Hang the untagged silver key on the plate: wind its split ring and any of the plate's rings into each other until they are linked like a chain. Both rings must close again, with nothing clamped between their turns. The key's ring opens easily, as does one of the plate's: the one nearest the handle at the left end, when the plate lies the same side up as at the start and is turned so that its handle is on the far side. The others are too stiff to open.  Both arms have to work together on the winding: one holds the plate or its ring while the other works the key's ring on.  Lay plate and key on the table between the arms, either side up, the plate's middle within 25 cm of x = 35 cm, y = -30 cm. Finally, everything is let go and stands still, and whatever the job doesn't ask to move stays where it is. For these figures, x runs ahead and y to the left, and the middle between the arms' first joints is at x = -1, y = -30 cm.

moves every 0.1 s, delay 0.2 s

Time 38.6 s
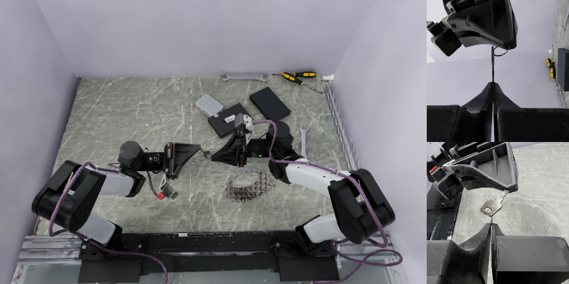C559 R509686351400502498498519598003 L500684356600494500506598519002

hold
hold
hold
hold
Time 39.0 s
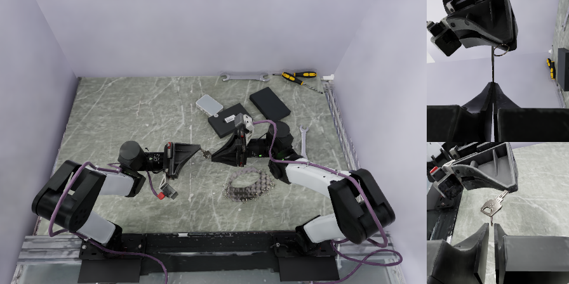C559 R508686351400502497498519598007 L500684356600494500506598519002

R499500500
R498499500
R498499500
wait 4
R500501501500501500493
R500501501500501500493
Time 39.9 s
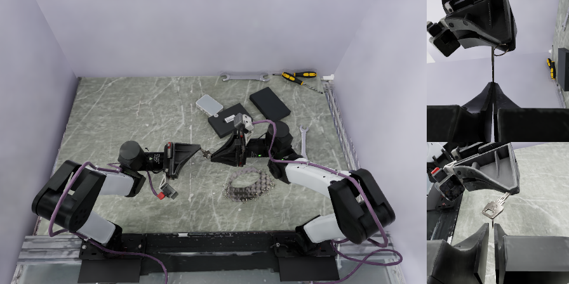C559 R508686351400502497497518598007 L500684356600494500506598519002

hold
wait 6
L499500500500501500514
L499500500500501500510
L496501499500501500516
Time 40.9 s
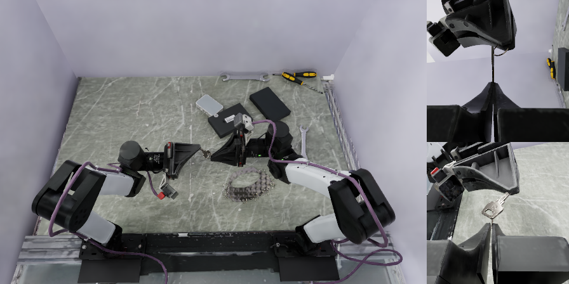C559 R508686351400502497498518598003 L500684356600494500506598519002

L493502500500500500506
R500501498 L488504500499500501508
R500501498 L484507501497499502500
R515500498 L484511500493499505500
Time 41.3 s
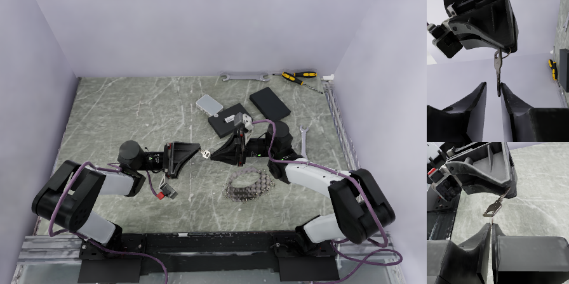C559 R508686352400502499499518598003 L500683356600493499507598520018

R530499498 L486514497489500508500
R543498498499500498497 L492518495485500511500
R551496497499501497497 L498523495481499513500
R541497493498499496497 L501525498481499513500
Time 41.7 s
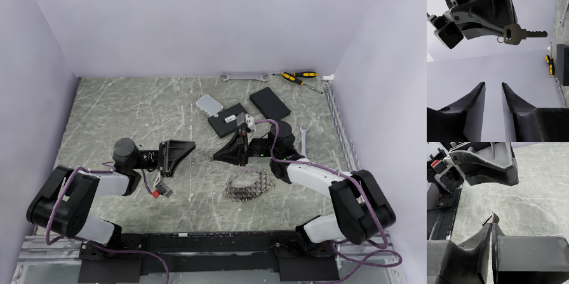C559 R514686353400502501501518598003 L496683356600497501503598517020

R541503490495501492497 L508529498478498515500
R542507491491503488497 L513531497477497517500
R534505493492503489497 L512528496480497514500
R535501493491505487497 L515528495480496516500
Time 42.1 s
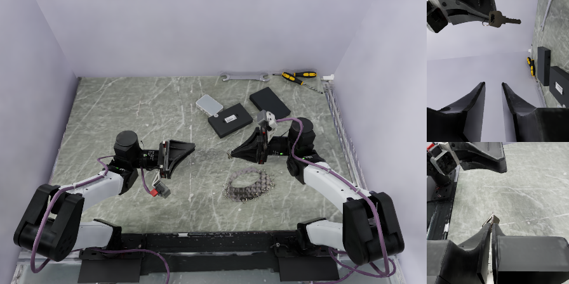C559 R527684354400507506507517598003 L498686356600508501492600503020

R537506489488507484497 L518529494478496517500
R543506489486511481497 L525528493477495519500
R547505488486513479497 L529528492476495520500
R548506486485514478497 L527535493473493522500
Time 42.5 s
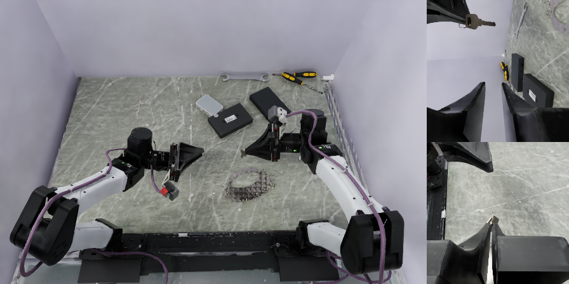C559 R537682356403520515519519596003 L505690353598521499479597488020

R547506484485514478497 L525536495472493523500
R546507484484514478497 L524535494472492522505
R545506485484514478497 L523533494473492522505
R546505487484514478497 L523532491473493522505
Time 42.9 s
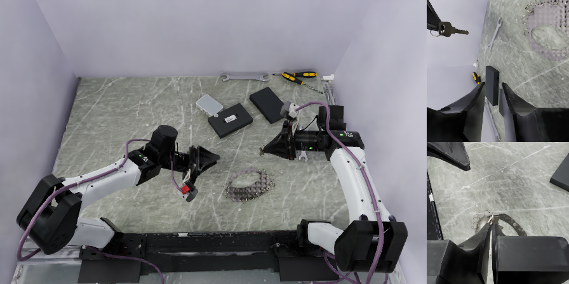C559 R551681356413541528539520590003 L517696351592538494462587469022

R546504488485515479497 L523531491474493522500
R547503489485515479497 L524529490474493522500
R547502489485515479497 L523529488474493522500
R547500490486515479497 L522529487474494522500
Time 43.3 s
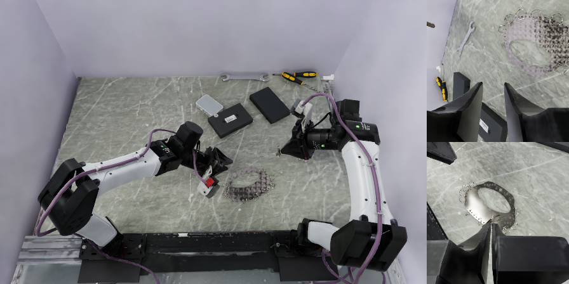C559 R564681356430562536557518581003 L527702349584552487449571451026

R547500490486516479497 L521529487474494522500
R547500489486516479497 L521528486474494522500
R547500489487517479497 L520528485474494523500
R543500490487516482497 L518528484474495523500
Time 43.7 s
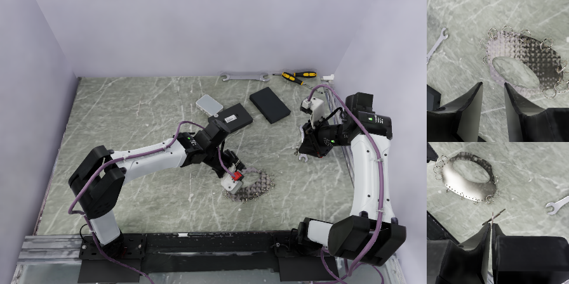C559 R577681357451578539571510570003 L538707346575563478440549437026

R539500490488515484497 L516529483474495522500
R529499490490512489497 L508532483476496521505
R521499491492510492497 L501533483478496518500
R513499491493507496497 L496528484481497515500
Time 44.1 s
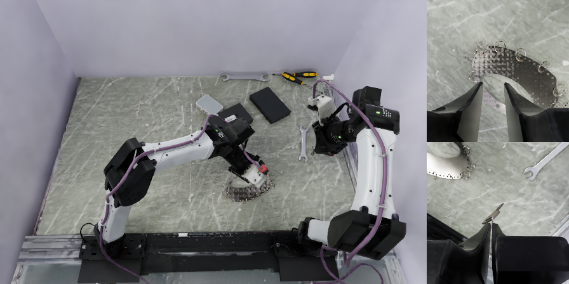C559 R589681357471588538580501560003 L548714345564570468436526427027

R508498492495505498497 L493523485485498511500
R504498493496504500497 L495516487487499507500
R502498493496503501497 L495513487489500505500
R501498493497503502497 L497512488490501504500
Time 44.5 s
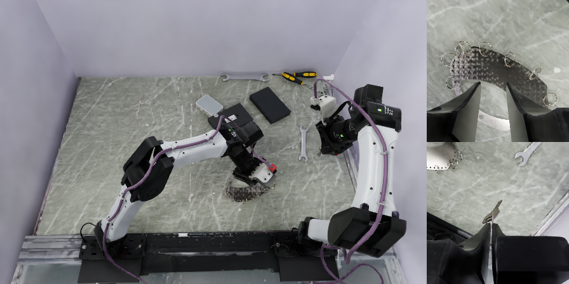C559 R592681356477590537582498557003 L547722344557573463437510423031

R501498493497503502497 L498511489490501503500
R500498495497502502497 L498508490491501503500
R499499496 L498508490491501502500
R499500498 L497508490491500502500
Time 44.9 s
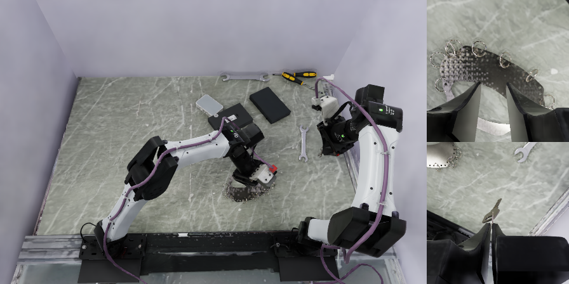C559 R592680355477591535583499555003 L547725343555574460437505423031

L497508490492500502500
L497506491492500502500
L497505491493501502500
R498500501 L497504491493501501500
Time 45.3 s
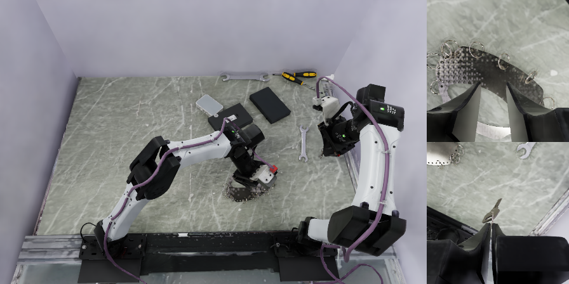C559 R592680354477591534584501555003 L547726343554574459437503422031

R499500502 L497502491493501501500
L497502491493501501500
L497502492494501501500
L498502495496500501500
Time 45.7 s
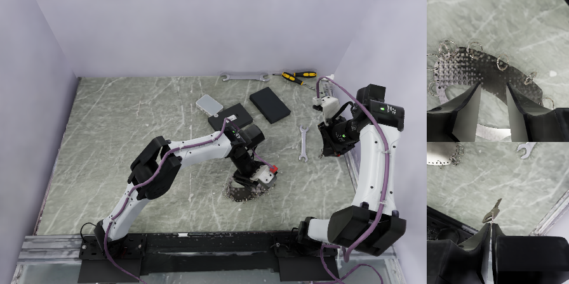C559 R592680354477591534584501555003 L547727342553573457437501423031

L498500498
hold
hold
hold
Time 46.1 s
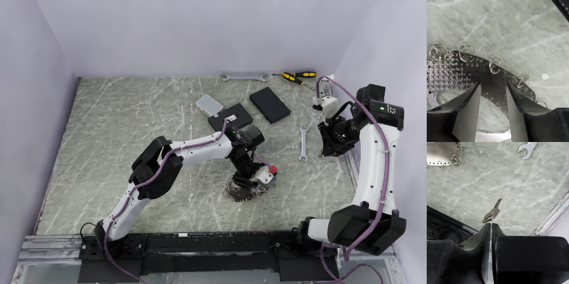C559 R592680354476591534584502555003 L546727340553572454436498423031

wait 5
L503504499496503503500
L506508496492505505500
L507509495492506505500
L501514491491507506500
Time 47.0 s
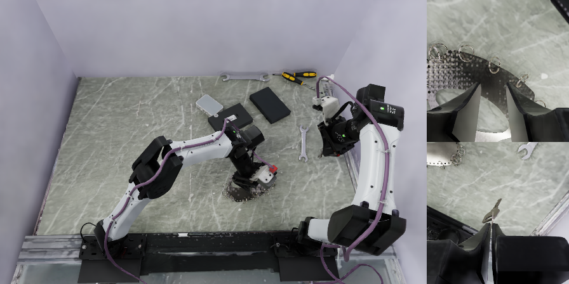C559 R592680354476591534584502555003 L548727341552571453436496423031

L496513487491506507500
L499509488492506505500
L499507490494505504500
L498508490496505503500
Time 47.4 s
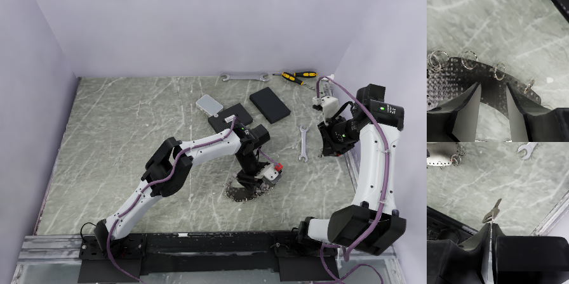C559 R592680354476591534584502555003 L550730341547570447434488426031

L498509489497504502500
L499508490498504501500
L501507491498503500500
L501509491498503500500
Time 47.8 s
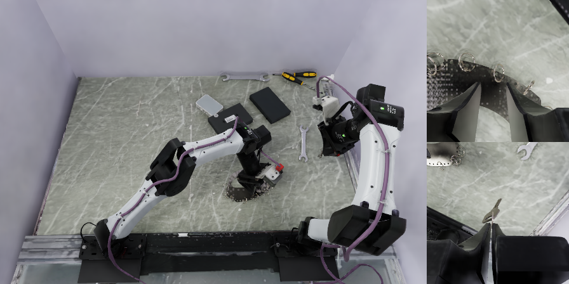C559 R592680354476591534584501555003 L549731341544570444433485427031

L501509491498503500500
L501509491498503500500
L501509491498503501500
L501509491498503501500
L501509491499503501500
L501507492499503500500
L501504493
L500503495
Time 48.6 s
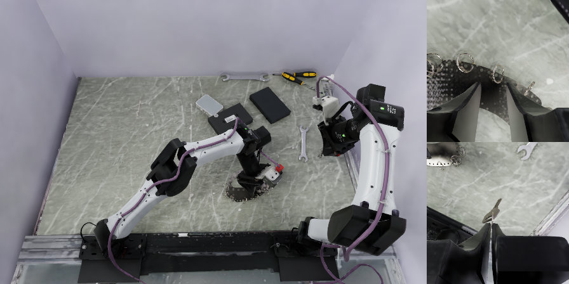C559 R592680354476591534584501555003 L549733340544570443433484428031

L500503496
L499503497
L498503499
L498502500
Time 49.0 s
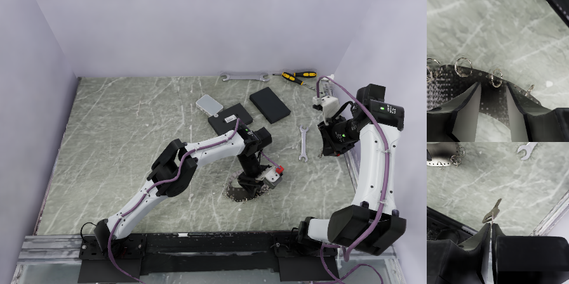C559 R592680354476591534584501555003 L550733339543569442431484429031

L499502500
hold
hold
L499500501500499500490
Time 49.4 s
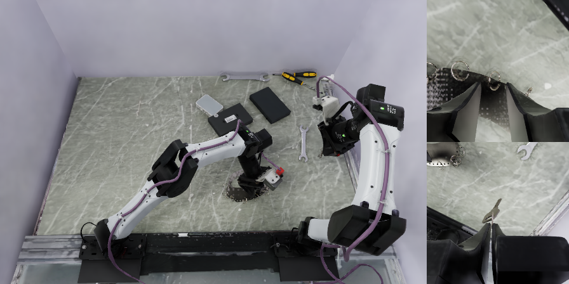C559 R592680354476591534584501555003 L550733338543569442431484430031

L500500501500499500490
L500499501500500500492
L501497502
L501497502
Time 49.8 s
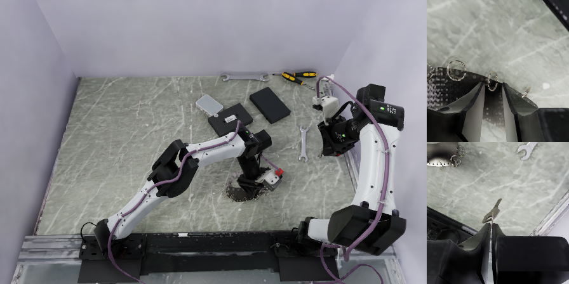C559 R592680354476591534584501555003 L549734337542569441431482430021

L502497503
L502497502501500499490
L501497501501500499490
L500497501501500499482
L500497501501500499489
L500497500501500499495
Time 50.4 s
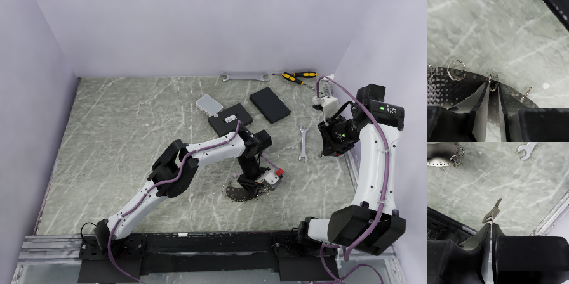C559 R592680354476591534584501555003 L549734337542569441431482430006

L499497500
L499497500
L499497500
L499497500
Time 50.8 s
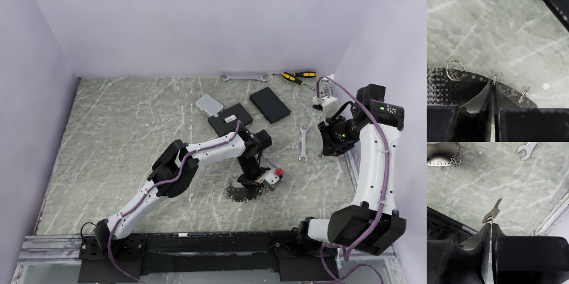C559 R592680354476591534584501555003 L549734337542569441431483430002

L499497500
L499497500
L499498500
L499498501
